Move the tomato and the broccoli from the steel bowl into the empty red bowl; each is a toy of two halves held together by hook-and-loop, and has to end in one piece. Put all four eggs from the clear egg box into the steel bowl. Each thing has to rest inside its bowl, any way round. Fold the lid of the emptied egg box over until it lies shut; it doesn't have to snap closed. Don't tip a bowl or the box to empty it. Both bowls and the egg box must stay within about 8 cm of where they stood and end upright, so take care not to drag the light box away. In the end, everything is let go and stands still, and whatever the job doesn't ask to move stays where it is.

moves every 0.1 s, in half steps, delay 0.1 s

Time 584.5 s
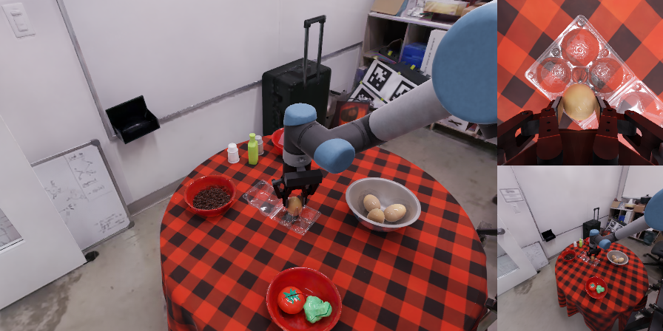C539 R526671416500600500401500488040

R508400500500500500460
R518356503502500501460
R563350503
R609358505
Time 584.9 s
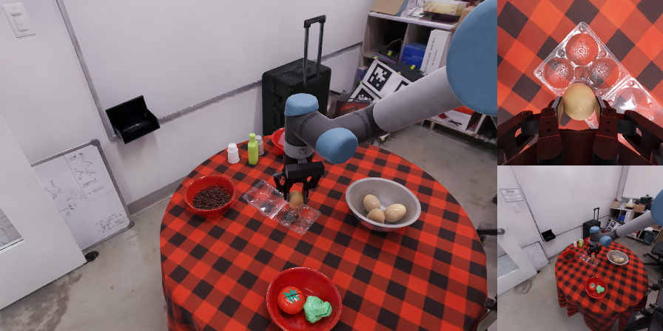C539 R528660416500600500401500488040

R656394507
R689430508
R708458507
R718474508
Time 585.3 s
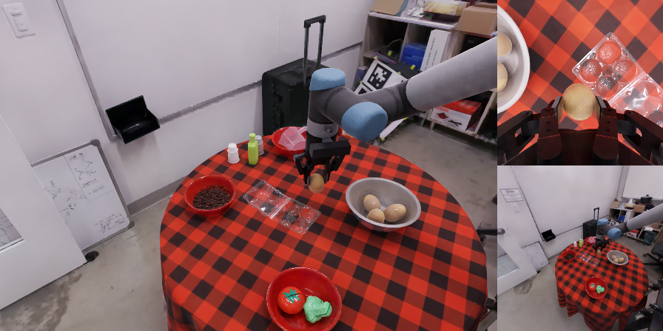C539 R550648417500600500401500488040

R718488508
R716496507
R683504506
R650508506
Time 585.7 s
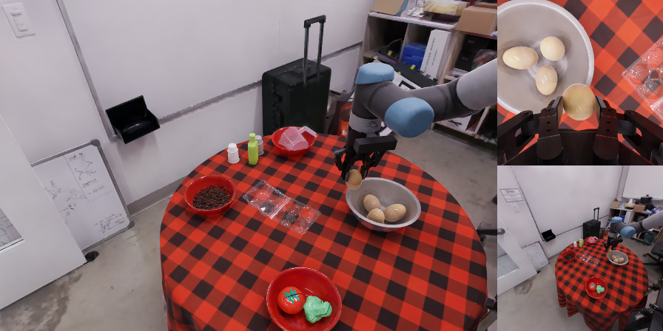C539 R575649417500600500401500488040

R600504505
R561500504
R532496503
R514494502
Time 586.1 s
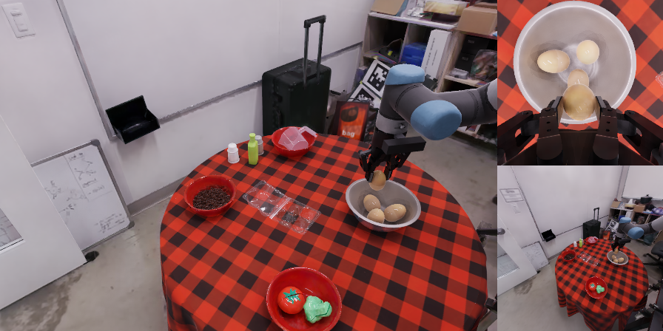C539 R584650418500600500401500488040

R506492502
R501492502
R499492502
R498496501
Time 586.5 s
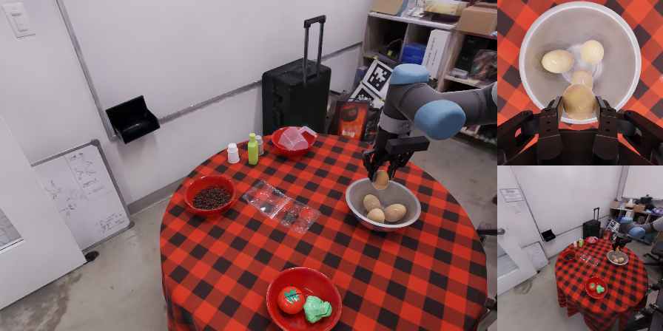C539 R586649418500600500401500488040

hold
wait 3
R493500496498486499490
R488500492498470499490
R475500485500438500490
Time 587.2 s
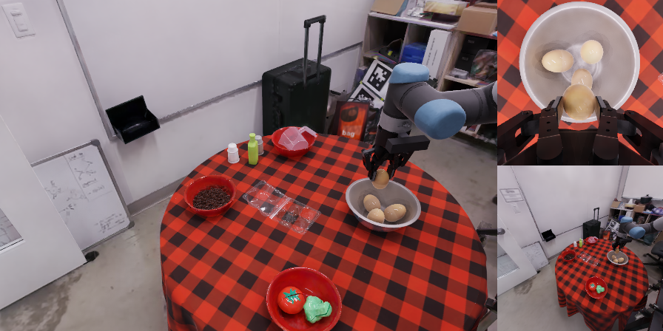C539 R585649417500600500401500485040

R464500480500408500490
R455500473500382500490
R449500467500366500490
R449504467500360500490
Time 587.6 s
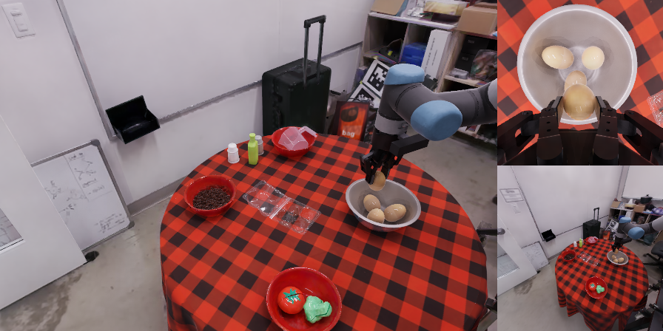C539 R580649415500600500414500449040

R451506468500358500490
R459536474500392500490
R470566479500424500490
R481586486500456500490
